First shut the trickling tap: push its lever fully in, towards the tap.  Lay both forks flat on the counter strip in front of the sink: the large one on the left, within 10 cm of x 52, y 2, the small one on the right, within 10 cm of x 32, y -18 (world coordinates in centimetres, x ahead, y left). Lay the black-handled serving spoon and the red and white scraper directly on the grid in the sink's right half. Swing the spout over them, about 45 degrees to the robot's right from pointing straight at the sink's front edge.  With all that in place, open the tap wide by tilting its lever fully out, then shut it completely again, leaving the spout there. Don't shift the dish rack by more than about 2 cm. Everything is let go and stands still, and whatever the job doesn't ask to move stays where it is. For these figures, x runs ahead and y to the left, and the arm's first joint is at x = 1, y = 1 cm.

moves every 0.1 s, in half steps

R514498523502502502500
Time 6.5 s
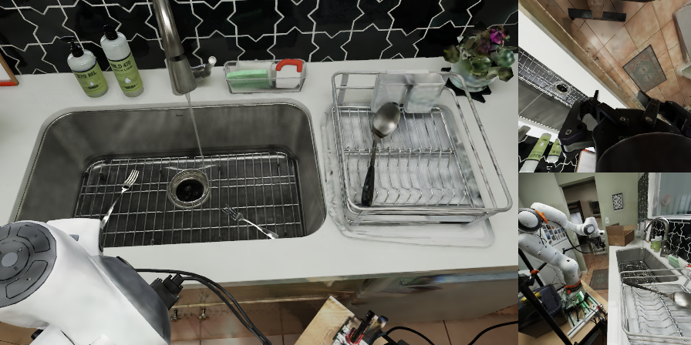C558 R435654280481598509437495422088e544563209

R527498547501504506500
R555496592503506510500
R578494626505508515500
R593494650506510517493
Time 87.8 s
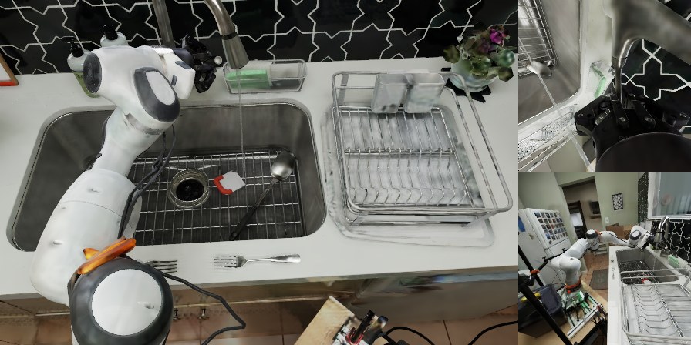C558 R474656429550554567470438572018e459619268

R517510508485474533490
R514508505487478529490
R514508503487480525490
R512508503490482523490
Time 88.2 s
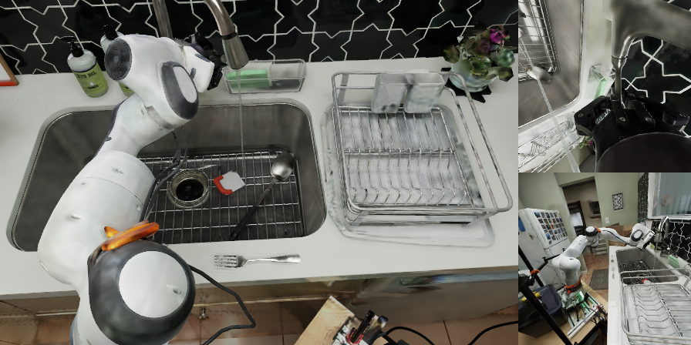C558 R476657431538562568470439573018e463611270

R514508503490482523490
R512508501492484519490
R514506501493488513490
R514506501495492510490
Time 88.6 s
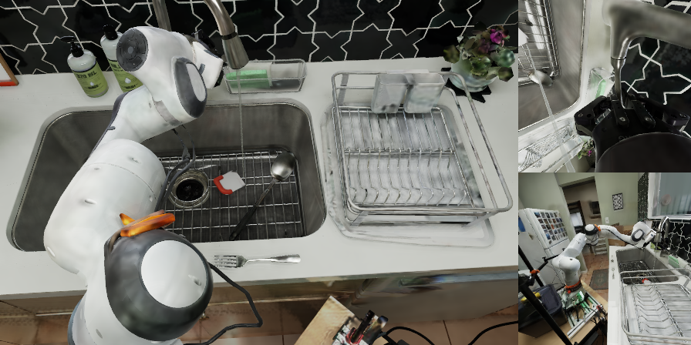C558 R476657431531566568471439573018e466606271

R514506501497494506490
R514508501498494504490
R514508501498494504490
R516506502498494504490
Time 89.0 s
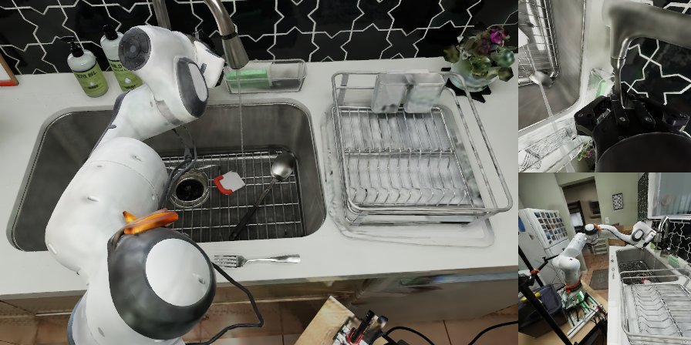C558 R476657431530567568471439573018e467605271

R516506502498496504490
R516506502
R516506502
R516506502
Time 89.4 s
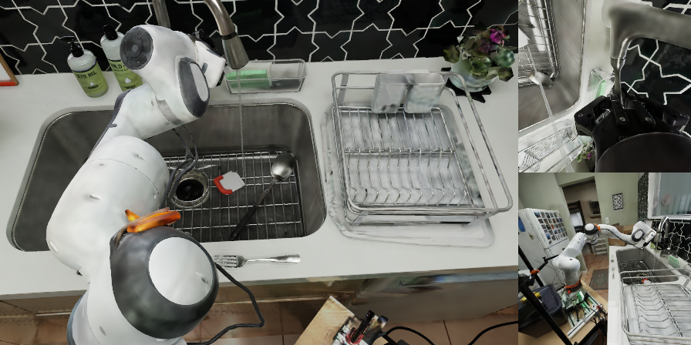C558 R476657431529567568471439573018e467604271

R516506502
R516506502
R516506502
R516506502
R510504497501504492490
R505500492503510486490
R499496488506514479490
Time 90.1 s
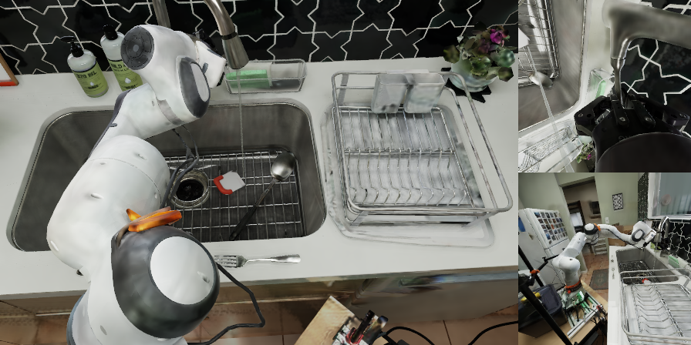C558 R476657431528568568471438573018e468604271

R494494481509520473490
R488492479511524469490
R484490476511526467490
R482492478509526467490
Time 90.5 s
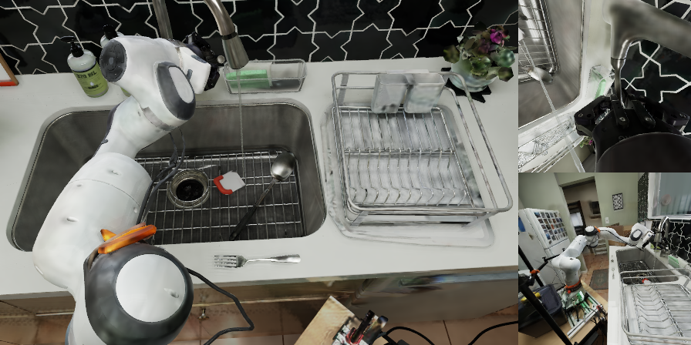C558 R474656430542560568470438573018e462611269

R482492478509526467490
R480492478509526467490
R478494478511526469490
R482496480509520475490
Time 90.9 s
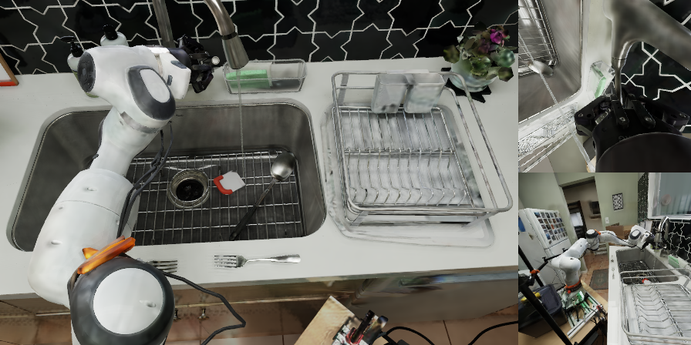C558 R473655428555552566470439573018e458620268

R480496480508520477490
R478496480508520477490
R480496482508518479490
R478498482508518479490
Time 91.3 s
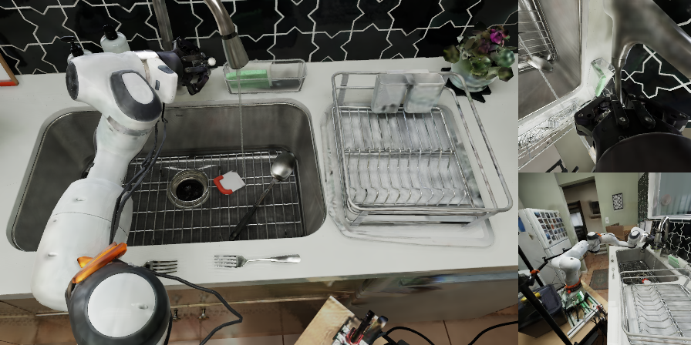C558 R471655427562546564470439573018e457625269

R476498481508518477490
R480498484506516481490
R481500486506512484490
R485500486503508490490
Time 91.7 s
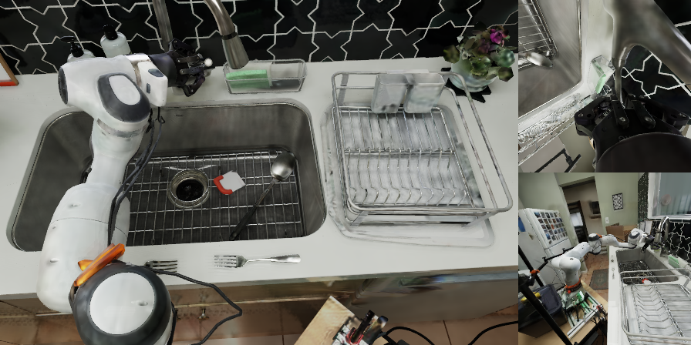C558 R470654426568540561470439573018e457629271

R487500489503506492490
R487500489503506494490
R487500489503506494490
R487500489503506494490
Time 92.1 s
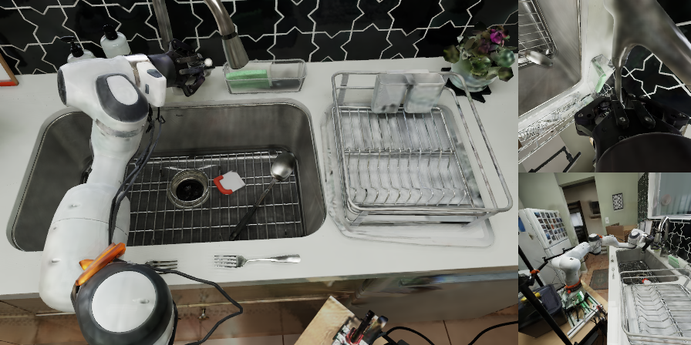C558 R470654426570538560470440574018e458630271

R487500489502504496490
R487500489
R485500488
R485500488
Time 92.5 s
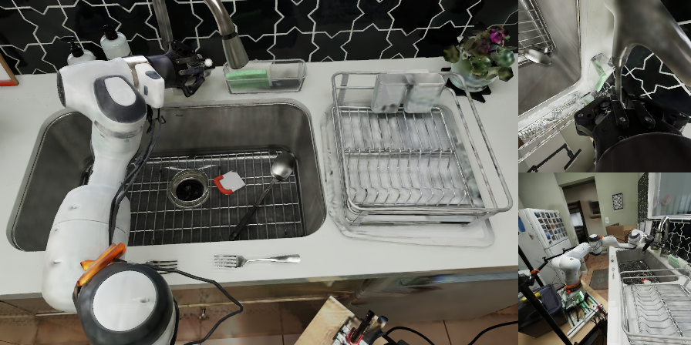C558 R470654426571536560469439573018e458631272

R485500488
R485500488
R485500488500500502540
R485500488500500502540
R485500488500500502540
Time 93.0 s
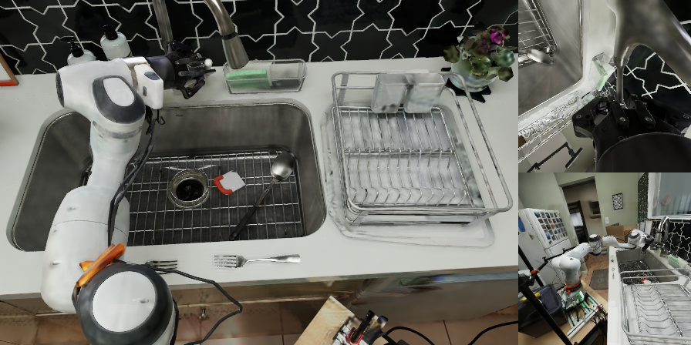C558 R470655425572537559470440574032e458631272

R484498496500498502540
R492496501502498502540
R499496506502498502540
R503498506500498500533
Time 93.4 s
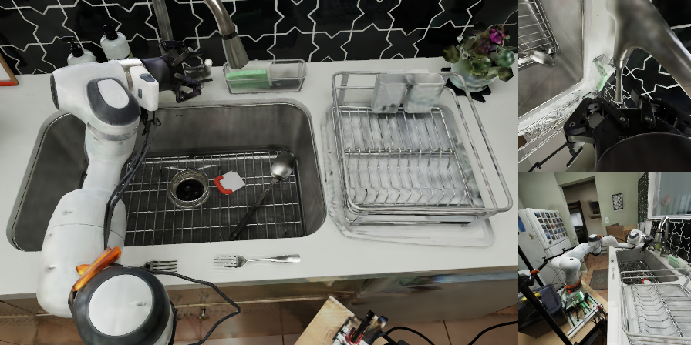C558 R468654424572537559470439574069e457631271

R503500506500498500524
R503500506500498500514
R503500506500498500505
R501500506
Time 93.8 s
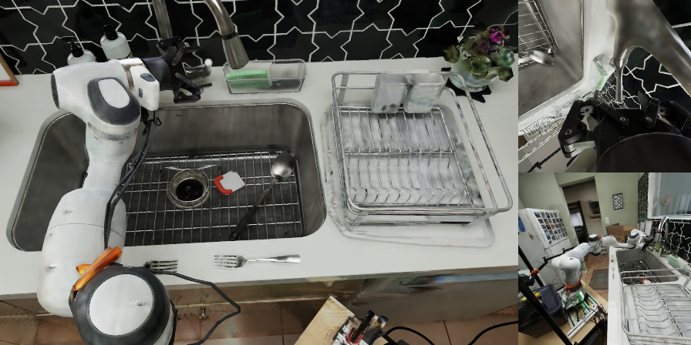C558 R468654424572536559470439574088e457631271

R499500506
R498500504
hold
hold
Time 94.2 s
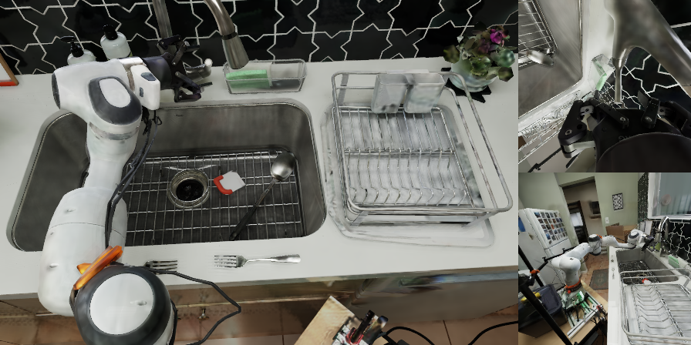C558 R468654425572536560470439573088e457631271

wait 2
R487496489
R476490477
R465482468
R458476462
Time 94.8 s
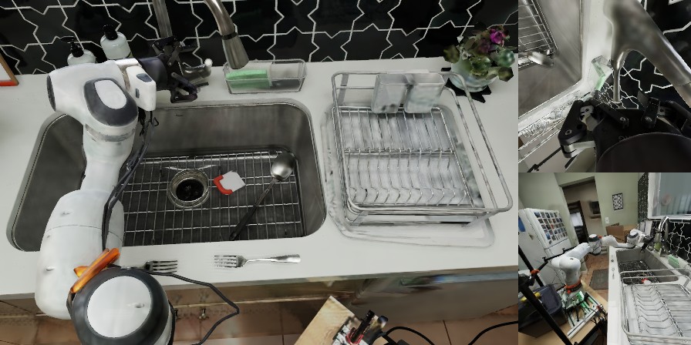C558 R465653424571536561468439573088e457631270

R445460444
R439448427
R439446424498506502500
R443450426496506502500
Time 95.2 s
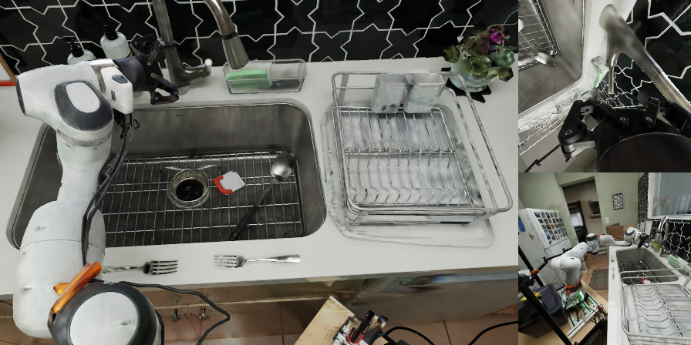C558 R455647417570535562468438572088e454629265

R467466444496506502500
R487482465496506502500
R504492478496506500500
R512496485496506500500
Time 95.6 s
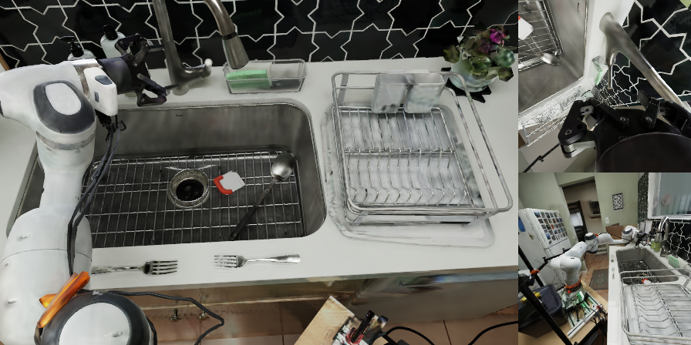C558 R451644413570536562468438572088e453627262

R509496487
R507496487
R503496488
R499496490
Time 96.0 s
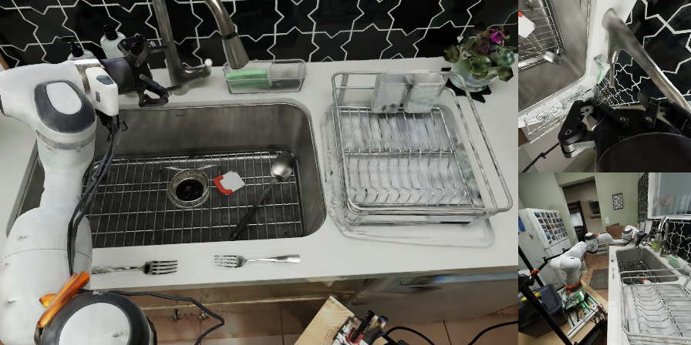C558 R453644412571537560470439573088e453626262

R497496494
R494498495
R496498498
hold
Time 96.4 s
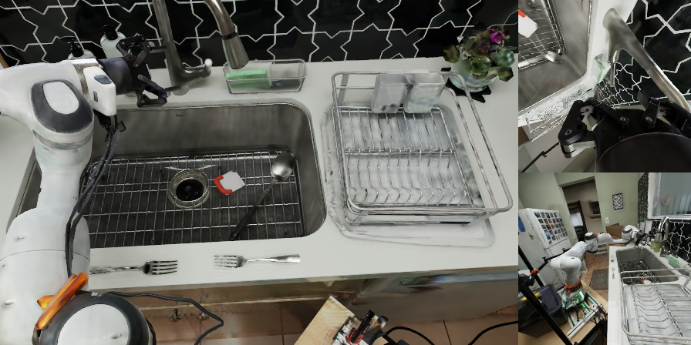C558 R452644411571537559470440574088e453626262

hold
hold
hold
hold
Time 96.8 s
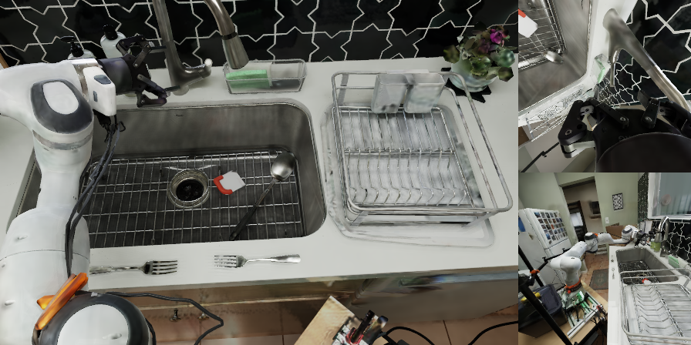C558 R452644411571537559470440574088e453626262

hold
hold
hold
hold
